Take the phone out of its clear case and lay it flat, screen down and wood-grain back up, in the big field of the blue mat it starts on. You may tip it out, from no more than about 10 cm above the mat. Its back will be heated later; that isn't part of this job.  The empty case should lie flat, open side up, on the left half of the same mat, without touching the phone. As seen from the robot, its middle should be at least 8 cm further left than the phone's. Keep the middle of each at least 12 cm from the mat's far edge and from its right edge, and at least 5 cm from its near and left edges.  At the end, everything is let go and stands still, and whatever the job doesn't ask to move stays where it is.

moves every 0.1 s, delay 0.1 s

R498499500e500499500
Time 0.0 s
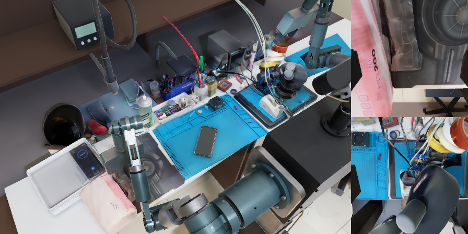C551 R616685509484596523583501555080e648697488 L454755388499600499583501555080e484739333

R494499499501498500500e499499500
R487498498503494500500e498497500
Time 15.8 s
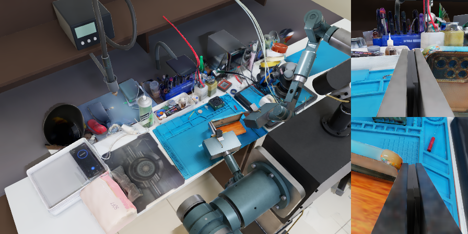C551 R586766474461572557580495560000e639656489 L541765458462497593593502538000e529751317

R486492510485501494500 L490496506485500492500
R486493509486500495500 L490497504486500493500
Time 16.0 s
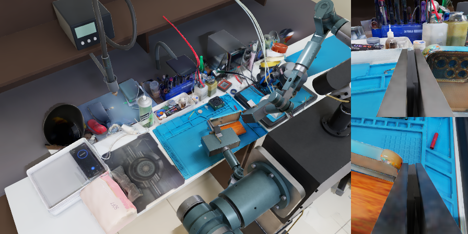C551 R584765475466581548580498560000e646650492 L538764460462511592593501538000e534751313

R487494508488500495500 L490498503488499493500
R491496505494501498500e505489500 L495499502494499495500e504499502
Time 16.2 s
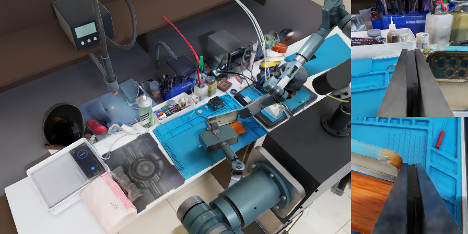C551 R581765476470587540580500561000e649646493 L536763460463521590593501538000e539750312

R496497503e498495498 Le490502504
L502498501
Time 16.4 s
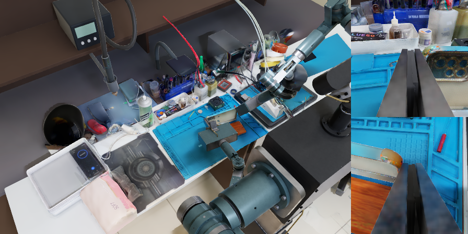C551 R580764478470587540580501559000e650645493 L536764460463523590592499538000e540750312

hold
hold
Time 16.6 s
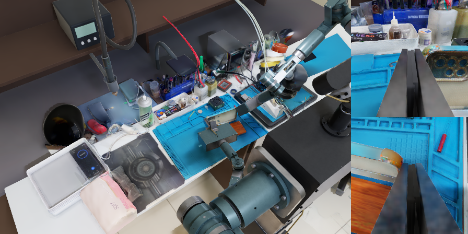C551 R580764478470587540580501559000e650645493 L536763460463522590592499538000e539750312

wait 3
R496498498496499498500 L499499499497500498500
R494497496493499496500 L497498497493500496500
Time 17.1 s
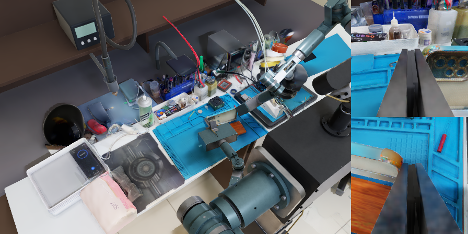C551 R580764476471588537580501560000e650644493 L536763460463525590592500538000e540750312

R487496495489499495500 L492497492489499494500e502499502
R482496491485498494500 L487498487485498492500e495501507
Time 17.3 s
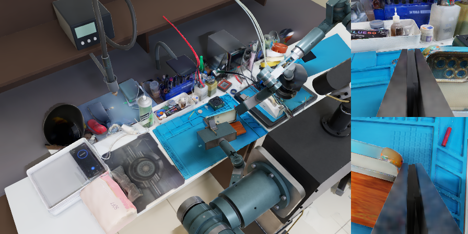C551 R578764475475593529579502561000e652644493 L534764458463535586592499540000e541750312

R475496489483498492500 L481496484483498491500
R470498485481497491500 L476497481482497490500
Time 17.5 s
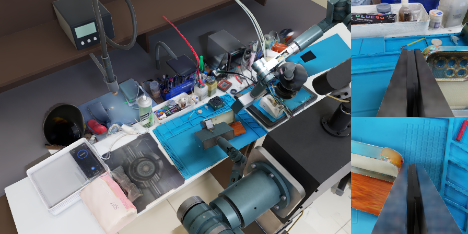C551 R573763473481597516578505562000e651646493 L530764454465549580591498541000e542749314

R465499481483497493500 L472497478481496489500e488500522
R463501479486497493500 L470498476480496488500e476501531
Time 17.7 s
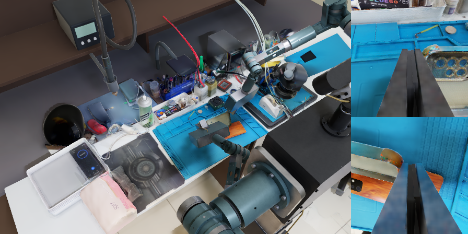C551 R566762469487599503577508563000e647652492 L524765448468565569589496545000e541749318

R462503477492496496500 L468496477481497489500
R463504475497496500500 L469498475480496488500
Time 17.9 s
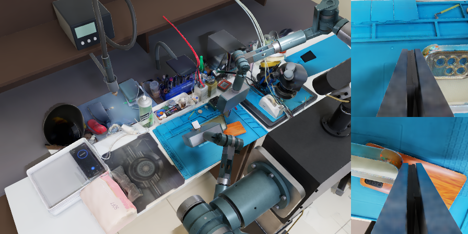C551 R558763465491599496576510564000e640657490 L517765442472577557588496548000e538748325

R467506477499496500500 L472501478481496488500e477493537
R469507481500496500500 L473502483483497488500e468493536
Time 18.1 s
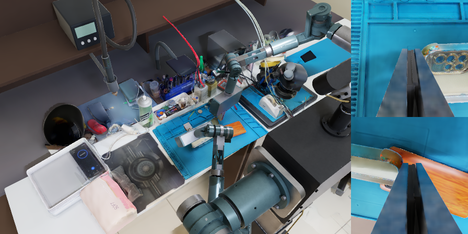C551 R551764461491600495574510566000e634660486 L511766435479588543585495552000e535747332

R474509485500497501500 L475504488484498489500
R479512488500498501500 L480507492484498490500
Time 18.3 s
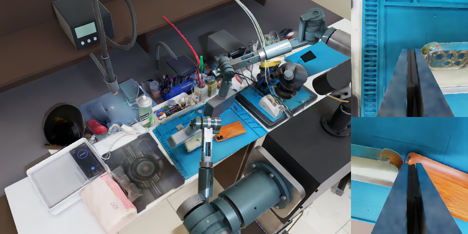C551 R546766458491599495573510568000e629663483 L506767432487594530584494554000e529745340

R483514494 L486511498485499490500e470487530
R487516498499499500500 L488513503486499490500e468486528
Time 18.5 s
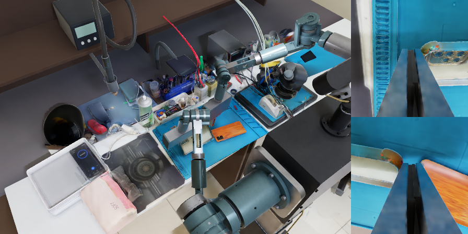C551 R542770458491600496572509569000e626666480 L503770431495598519583494556000e524742346

R490518502 L489514507487499492500
R492519504 L492515510489500493500
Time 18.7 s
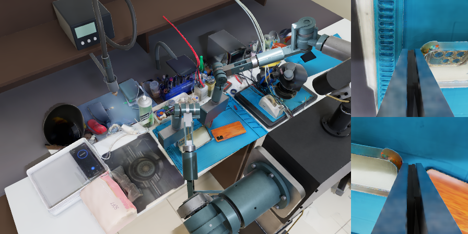C551 R540773458491599495572510569000e624669478 L501774432501600508582494557000e519739352

R495518504 L496516509491501494500e473487517
R496517503 L496515508493501495500e469489512
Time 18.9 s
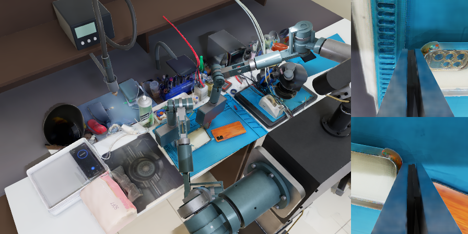C551 R540778460491600495572509569000e623672477 L500777433507600501582494558000e514736356

R496514502 L495513505494500497500
R497511500 L498511503496500497500
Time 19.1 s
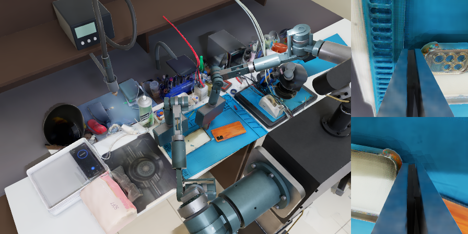C551 R539781461491599495572510569000e623675476 L499781434509599496582495558000e510734358

R498509499 L500508502e481497500
R498507499e501512498 L500506501e477499496
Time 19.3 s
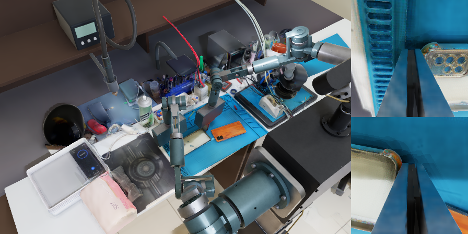C551 R539783461491600495572510569000e622677476 L499782435511599494581494558000e506733358

R500503499e503510501 L497503499
R501500499 L497501499
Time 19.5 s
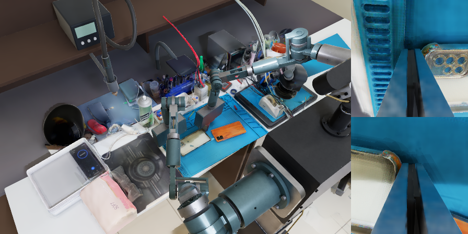C551 R538784461491599495572510569000e623678476 L499783435511599495582494557000e503733358

R502499500 L497500498e482498496
R503500501 L497500498e477498495
